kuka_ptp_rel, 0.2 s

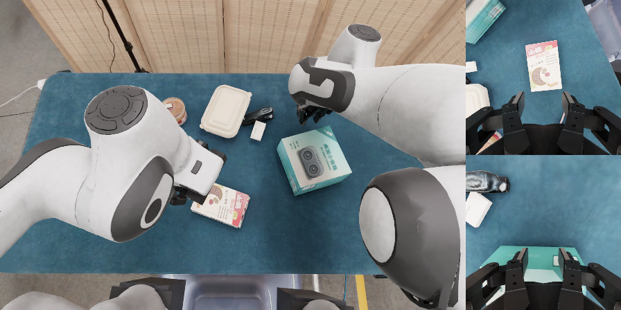R joints 12 23 -9 -116 11 134 -70, 585 -206 106, -7 7 -100, 35 -93 -9, 40. L joints -18 -41 -5 -160 -12 125 53, 309 98 272, 5 -15 -99, -92 38 -10, 49. Camera 148 10 847, 37 2 -93, 8 -100 1

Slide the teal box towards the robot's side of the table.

R: PTP_REL {A1 -0.18, A2 0.74, A3 0.21, A4 -0.13, A5 0.16, A6 0.83, A7 -0.17}
R: GRIP(40.1)
L: PTP_REL {A1 -2.21, A2 1.40, A3 -0.39, A4 0.00, A5 -1.23, A6 1.80, A7 1.28}
L: GRIP(41.1)
